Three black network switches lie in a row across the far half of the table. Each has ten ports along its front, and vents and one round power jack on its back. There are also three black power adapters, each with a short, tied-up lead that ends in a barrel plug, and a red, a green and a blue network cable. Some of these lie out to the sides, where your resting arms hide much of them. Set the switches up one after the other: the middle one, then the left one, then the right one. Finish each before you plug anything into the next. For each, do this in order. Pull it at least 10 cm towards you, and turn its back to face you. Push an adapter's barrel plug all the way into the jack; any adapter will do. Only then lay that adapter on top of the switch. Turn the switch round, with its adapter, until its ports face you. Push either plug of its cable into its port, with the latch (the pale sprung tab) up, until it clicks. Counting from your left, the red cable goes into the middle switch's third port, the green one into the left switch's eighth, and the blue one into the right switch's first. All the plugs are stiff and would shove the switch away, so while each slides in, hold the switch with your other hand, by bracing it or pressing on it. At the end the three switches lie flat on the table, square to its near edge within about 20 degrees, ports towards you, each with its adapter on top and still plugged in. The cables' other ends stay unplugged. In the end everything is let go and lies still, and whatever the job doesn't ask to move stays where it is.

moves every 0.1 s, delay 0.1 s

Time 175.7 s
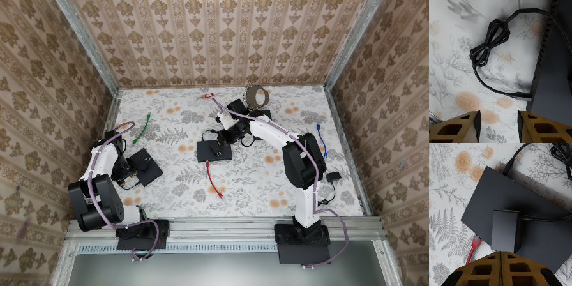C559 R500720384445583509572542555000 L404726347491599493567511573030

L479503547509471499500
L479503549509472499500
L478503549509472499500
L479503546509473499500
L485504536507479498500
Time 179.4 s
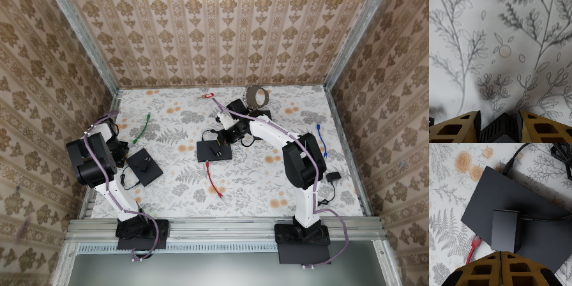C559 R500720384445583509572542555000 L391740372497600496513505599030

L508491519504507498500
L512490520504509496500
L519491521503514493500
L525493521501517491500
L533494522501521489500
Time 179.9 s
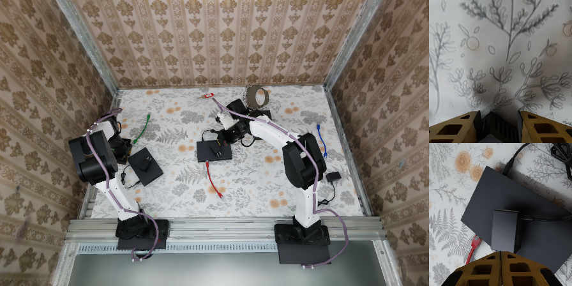C559 R500720384445583509572542555000 L394740377499600499520502598030

L538494521500523488500
L540494517499524488500
L540493514498524489500
L541493510497524491500
L541493508497524492500
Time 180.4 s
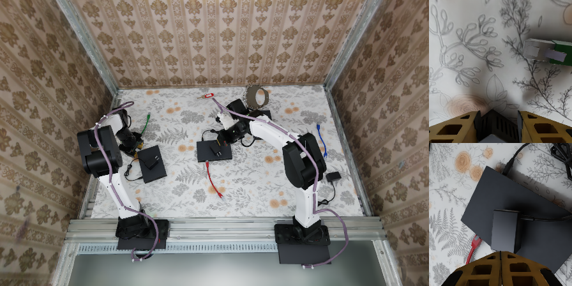C559 R500720384445583509572542555000 L406740386509600498544498590030

L541493505496525493500
L540493503496525494500
L539493500496525496500
L537494498496525498500
L536494495497525500500
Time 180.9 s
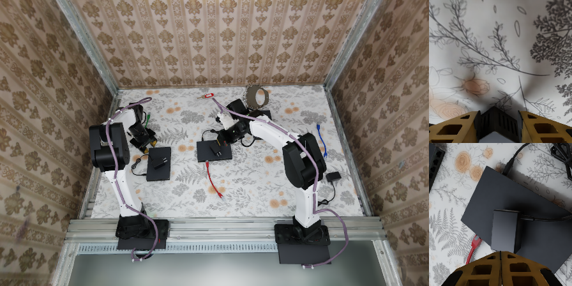C559 R500720384445583509572542555000 L420740389512599493568497573030

L533495494497524501500
L532495492497524501500
L531495491497524501500
L531494487496525501500
L531494484496525501500
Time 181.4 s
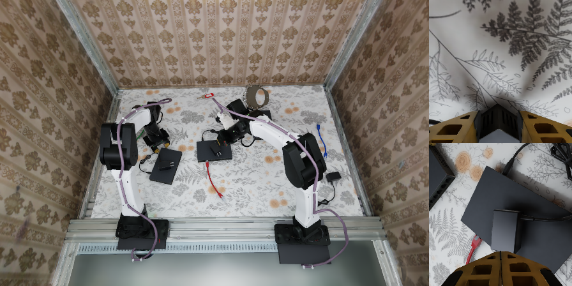C559 R500720384445583509572542555000 L434740388509599489586498551030

L530490480497525501500
L528488477498525501500
L524488476498523501500
L521487476498521502500
L514486482499516501500
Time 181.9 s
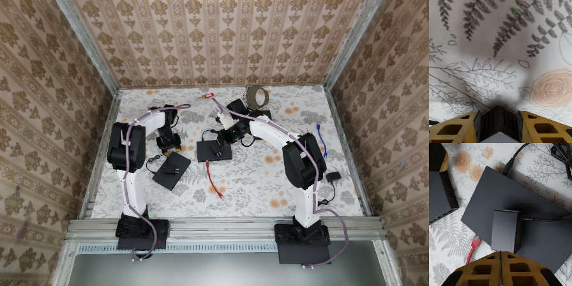C559 R500720384445583509572542555000 L447740383505599485597499525030

L509486486499513501500
L503484491500508501500
L500482495500506501500
L500478497501504500500
L501474499501503500500
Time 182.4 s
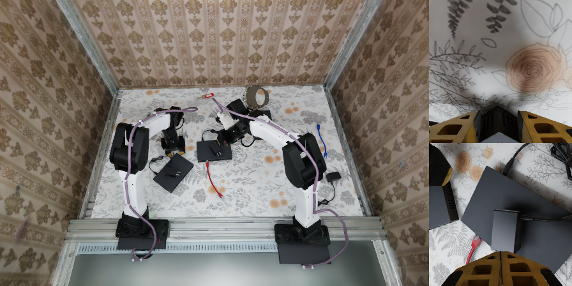C559 R500720384445583509572542555000 L451740381504599484599498515030

L501465496499502500500
L500458493497501500500
L500462494
L500469493
L500476493
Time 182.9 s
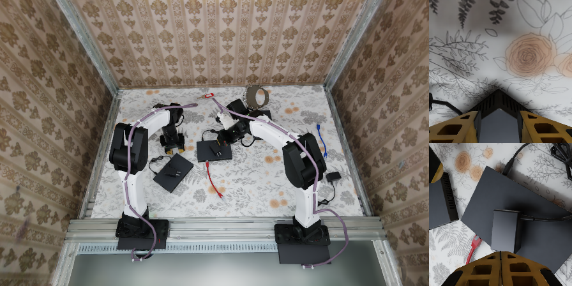C559 R500720384445583509572542555000 L451735381503598482599500515030

L500479495
L501480498
L501480499
L502482500
L502488500
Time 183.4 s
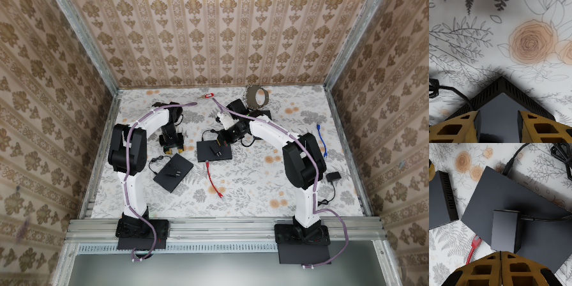C559 R500720384445583509572542555000 L450731379503598481599500515030

L501495499
hold
L501502500
L501502501
L501502501
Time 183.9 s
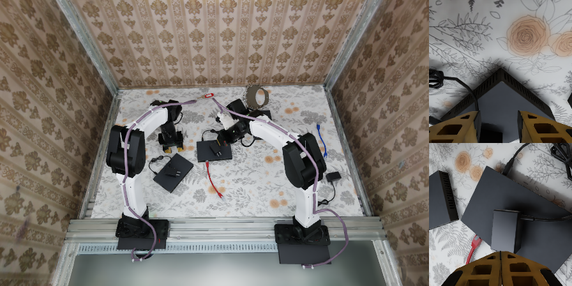C559 R500720384445583509572542555000 L451729379504598482599499515030

L501502501
L501502501
L500502501
L500502501
L500502501
L500502501
L500502501
L500502501
L500502501
L500502501
L500502501
L500502501
L499497487503500500500
L498492473506501500500
L497488464508501501500
L497483463511501501500
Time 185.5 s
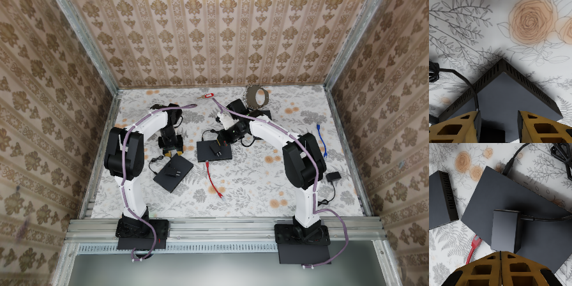C559 R500720384445583509572542555000 L451729373503598482599499513030

L496486466513499501500
L494493466511498502500
L493496465512498503500
L493497466513498504500
L492498467512498504500
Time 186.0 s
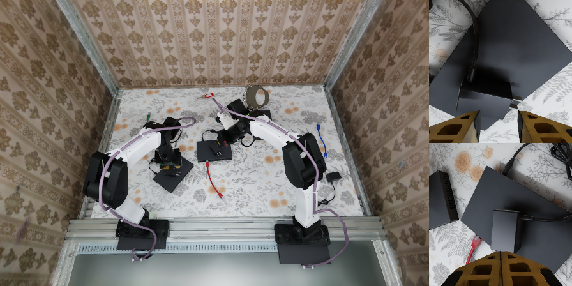C559 R500720384445583509572542555000 L451725356505600493600496508030

L491499467513497504500
L490502467513496504500
L490504467512496504500
L490507474511495504500
L491510480510494504500
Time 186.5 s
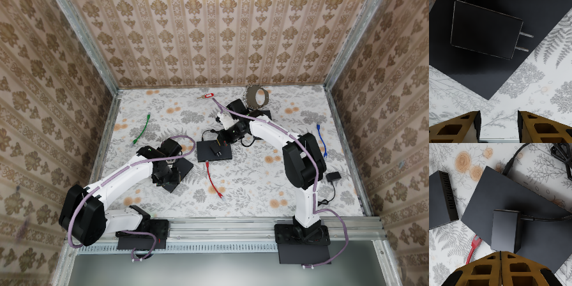C559 R500720384445583509572542555000 L450724340504600505600495504030

L491513485509494504500
L491511489508494503500
L492507497507493503500
L493508503506493503500
L494510506505494503500
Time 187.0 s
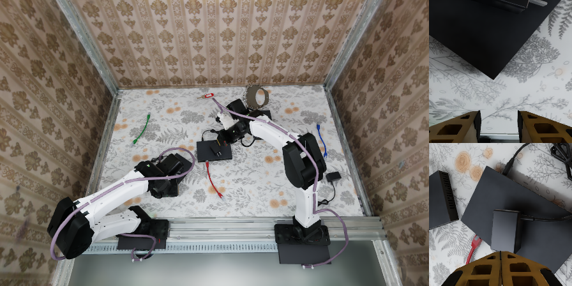C559 R500720384445583509572542555000 L449728332502600509600497505030

L494512506505495503500
L494513505504496503500
L494513506504496503500
L494513506503496503500
L495511506504496503500
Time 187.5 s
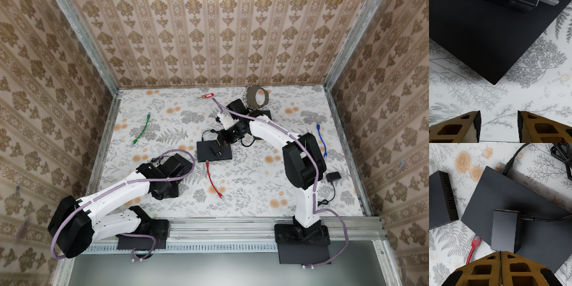C559 R500720384445583509572542555000 L449731332501599510600498507030

L495508506504496503500
L494505505504496503500
L494504505504497503500
L493504504503497503500
L493504504503497503500
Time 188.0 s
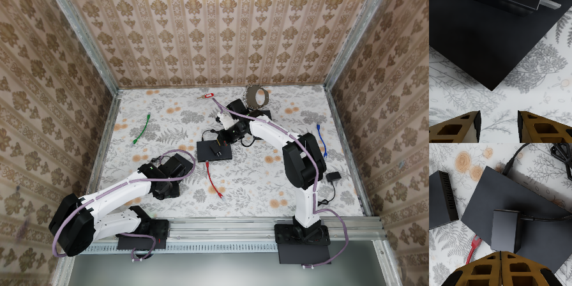C559 R500720384445583509572542555000 L449732333502599511600498508030

L494503503503498503500
L496502503502498502500
L498501502
hold
hold
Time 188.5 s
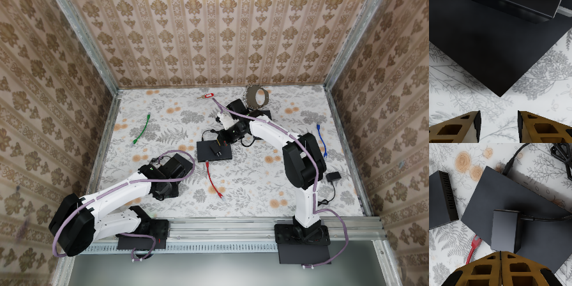C559 R500720384445583509572542555000 L447733333499599513599500511030

hold
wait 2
L499508501499499500500
L498516502499497500500
L499521503
L501521506501497499500
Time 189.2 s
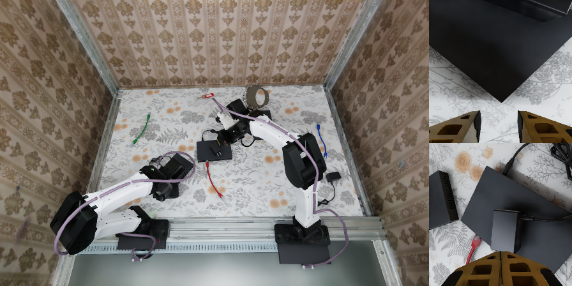C559 R500720384445583509572542555000 L447736333497599512599502511030

L503511510502499497500
L504502512503501496500
L501494515504505495500
L497492514505510495500
L490492518505515496500
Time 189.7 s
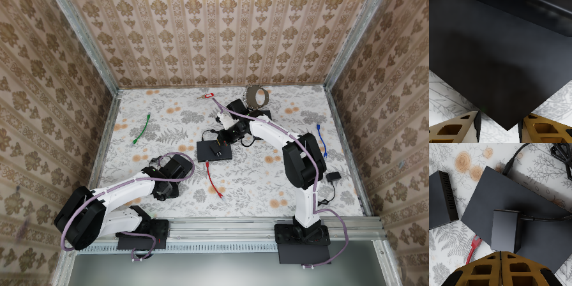C559 R500720384445583509572542555000 L445740335497599513599501513030

L486493520505519498500
L484493529504522500500
L487491537505526500500
L494491533505523499500
L496490536506525498500
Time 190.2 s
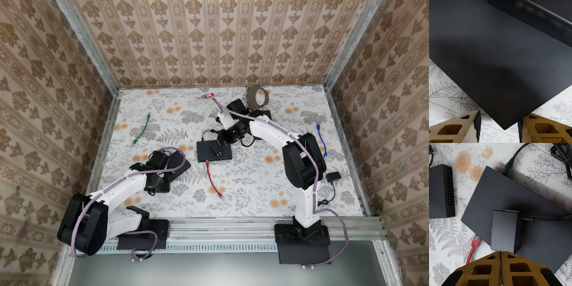C559 R500720384445583509572542555000 L436740342498599514600502498030

L494491538506526498500
L490491543506527498500
L490490547507529498500
L492489549508530497500
L493489551508531497500
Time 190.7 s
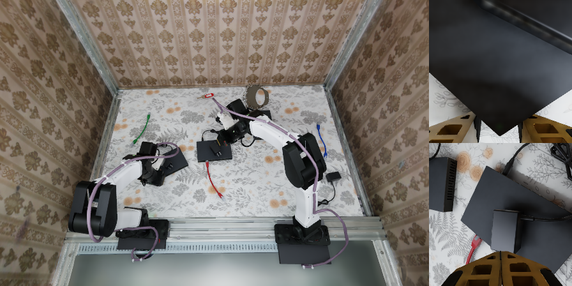C559 R500720384445583509572542555000 L429740351499599513597504474030

L495489551508531497500
L497489552509530497500
L499489548507530496500
L500490545506529496500
L502491541504527495500
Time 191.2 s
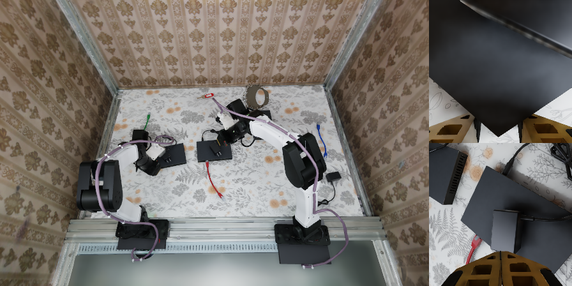C559 R500720384445583509572542555000 L425740365502599513584505446030

L504491535503525495500
L506492527503520495500
L507492520502516495500
L508490513503511494500
L507488511503507494500
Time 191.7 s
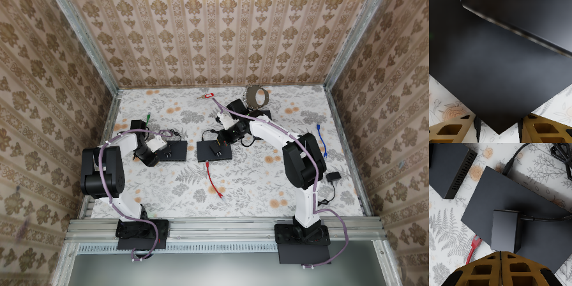C559 R500720384445583509572542555000 L423740375504599514570507429030

L507482508504505494500
L507476508504503495500
L507468504502502495500
L507461500500502496500
L507467499500502496500
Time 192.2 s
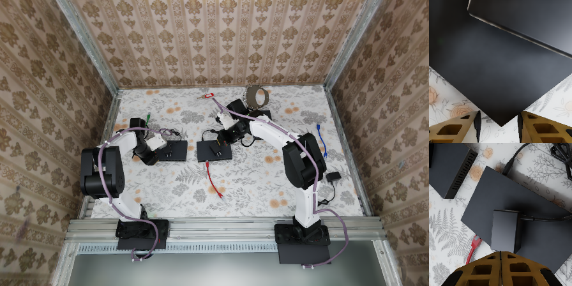C559 R500720384445583509572542555000 L423736376505599514568507427030

L507477497500502496500
L507486495499501496500
L506489497499501496500
L506488500501501496500
L506488501501501496500
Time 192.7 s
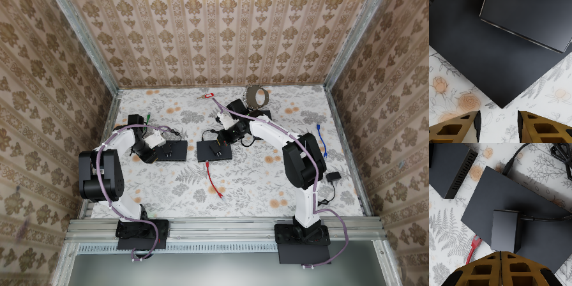C559 R500720384445583509572542555000 L423732375505599512568506427030

L506488502502501496500
L505491503502501496500
L504495502501501497500
L503499500
hold
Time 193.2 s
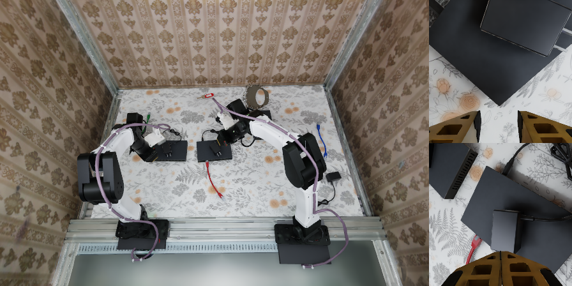C559 R500720384445583509572542555000 L425729376508599514568505427030

hold
hold
hold
R488496508501500502500 L496501515504496499500
R475493516503500505500 L493501530508491497500
R471491518504500506500 L491501535509489496500
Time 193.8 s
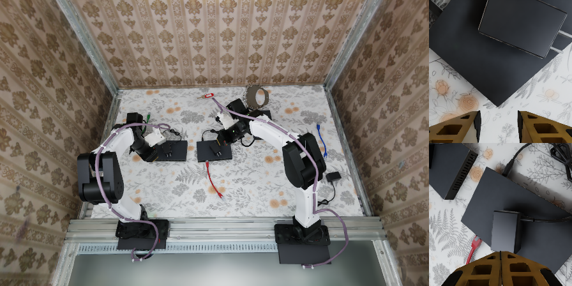C559 R499720386445583509572542555000 L425728376509598515568504427030

R467496517503500507500 L489504544511485495500
R462499513502499508500 L489506548512483494500
R464499511501499508500 L491505544511485494500
R462499510501499509500 L489504548513484493500
R461498511501499509500 L488502551514482493500
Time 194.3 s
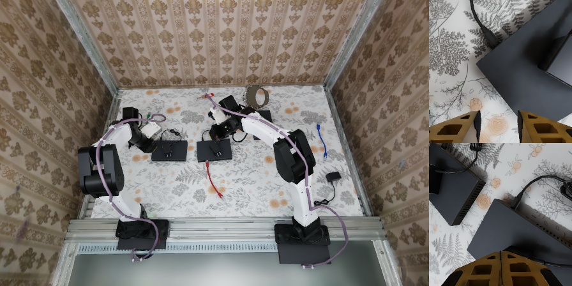C559 R490720392441580512571544555000 L422728389512596526578507438030

R464496511502499509500 L489503547513484494500
R462497511502498509500 L489502550513483494500
R460498511501498509500 L488502553514482493500
R463497511501499509500 L488502549513484494500
R462499509501499509500 L486502550514483493500
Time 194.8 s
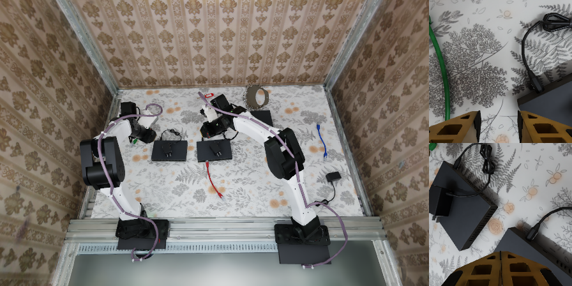C559 R479721397435575512567548556000 L420729403512591540588508453030

R461499508501499509500 L485501552515482493500
R464498509501498509500 L486501549514483494500
R462498509501498509500 L486500551515483493500
R461499509501498509500 L484499553516481493500
R464498508501498509500 L485499549515483494500
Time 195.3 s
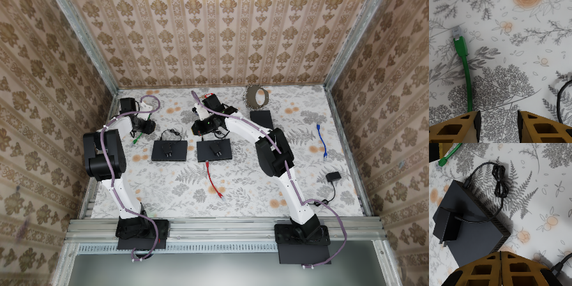C559 R469723402431571513564553556000 L417729417511585552595506470030

R464499506501498509500 L484500548515483495500
R466499505501498508500 L483501545514483495500
R466498506501498508500 L482501544514484496500
R472498503501498507500 L483501535512486498500
R476502500500498506500 L485504526509489500500
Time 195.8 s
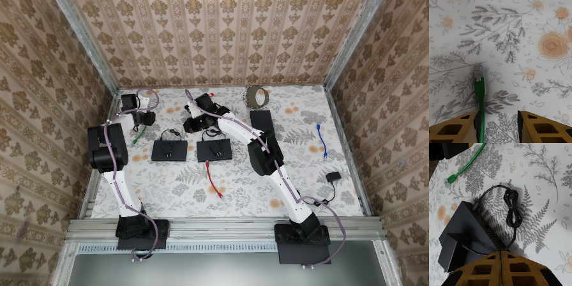C559 R459724406426566513560556557000 L415729430510577563599500484030

R479505498499498504500 L486507520508491501500
R479506499499498504500 L487509518507492501500
R481506497498498504500 L488511516506493501500
R483508494497498503500 L488511514505493502500
R484508494497498502500 L488511513505493502500
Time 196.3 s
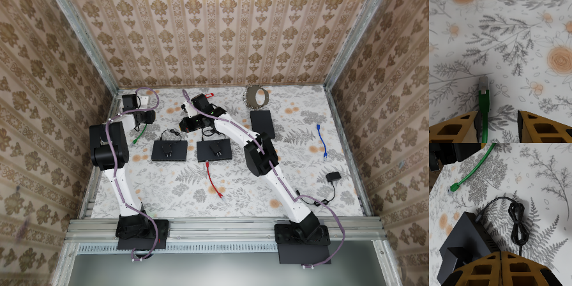C559 R454726408424563514558558557000 L414731434509575566599499488030

R484508494497498502500 L488511512505493502500
R485508492497498502500 L489511512505494502500
R488508490497498501500 L489511511504494502500
R490507490497498501500 L490510509504494502500
R491505492498498501500 L490509509504494502500
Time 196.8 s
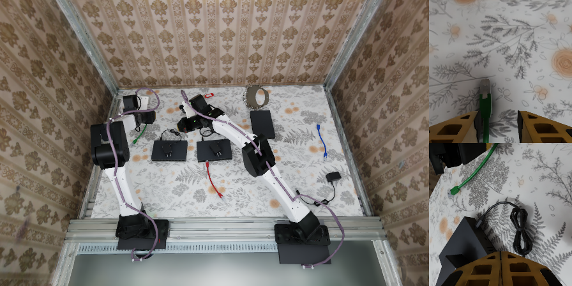C559 R452727409423562513557559557000 L414732435508574567599499489030

R492505492 L490508509504495502500
R492505492 L490508508504495502500
R492505492 L490509508503495502500
R492505493 L491508506503495502500
R494503496 L493504505503496501500
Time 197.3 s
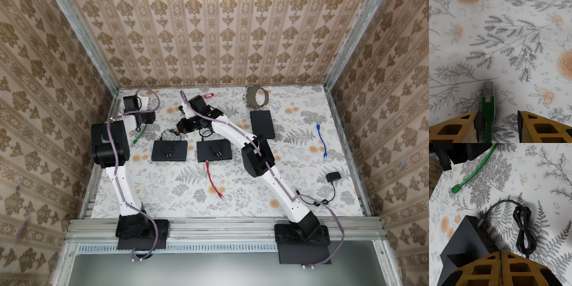C559 R451728408422562512557560556000 L413734436506574568600500491030

R497500499 L495499504503498501500
R500496501 L498499501
R501495502 L499502499
R501495502 L499503497
R501495502 L500502498
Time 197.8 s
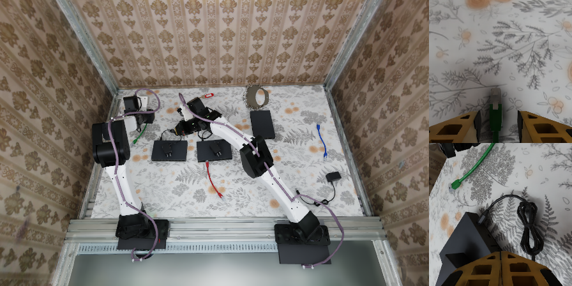C559 R449730406422562510556561556000 L411734437503571570600502494030

R501495502 L500502498
R501496502 L501501498
R501496502 L501501499
R501496502
R501496502
R500496502
R500496501
R500496501
R500497500
R500497501
R500497500
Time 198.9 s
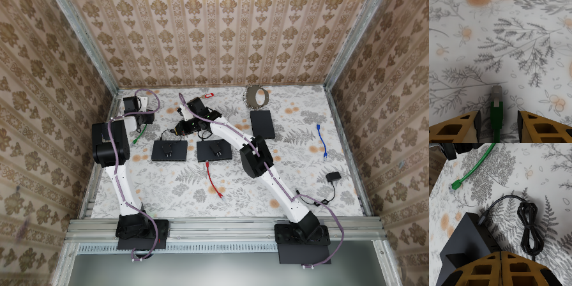C559 R449730406422562510556561556000 L411734437503572570600501494030

R500497500
R501504499499500499500 L499505502
R503512498498500498500 L498509505
R503511498498500498500 L498508505
R504517497497500497500 L498506507
R503518497497500497500 L499499509
R504521497496500497500 L499497511503501500500
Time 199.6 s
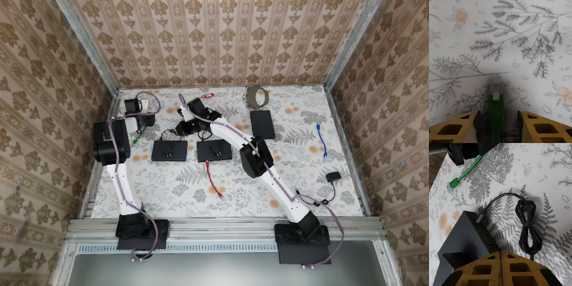C559 R449731406422562510556561556000 L411740436503574567600501494030

R504521497496500497500 L499495511504501500500
R504523496496500496500 L499494511504501501500
R504526495495500496500 L499494509504501501500
R505529495495500495500 L500496509504501501500
R505532495494500495500 L500497509504501500500
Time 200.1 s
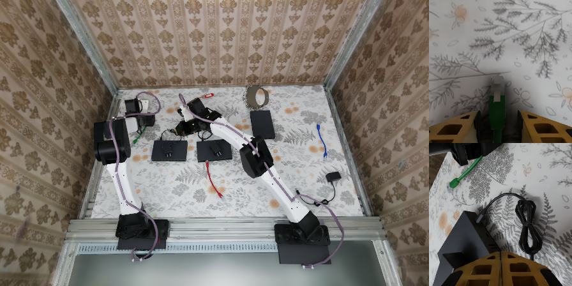C559 R449731406422562510556561556000 L410741436503574567600501494030

R506534494494500495500 L500498509504501500500
R506534494494500495500 L500498508503501500500
R506534494494500495500 L500498507503501500500
R505530495495500495500 L500498506
R504529496495500496500 L500498506
